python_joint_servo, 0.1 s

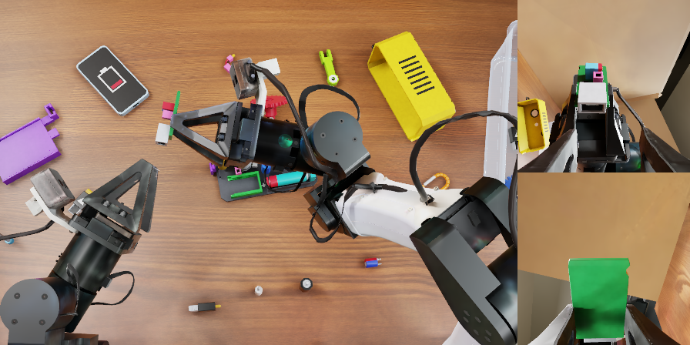R joints 37 105 45 74 -44 89, 292 117 259, 14 97 18, 19 15 -97, 29. L joints -4 13 5 18 28 -85, 232 154 262, 84 -52 14, -20 -6 98, 37. Camera 19 35 906, 31 -2 -95, -1 -100 1
right.servo_j([0.645, 1.839, 0.791, 1.291, -0.772, 1.548])
right.gripper.move(0.029)
left.servo_j([-0.070, 0.229, 0.086, 0.311, 0.487, -1.490])
left.gripper.move(0.037)

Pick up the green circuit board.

right.gripper.move(0.000)
left.servo_j([-0.079, 0.257, 0.074, 0.289, 0.471, -1.471])
left.gripper.move(0.038)
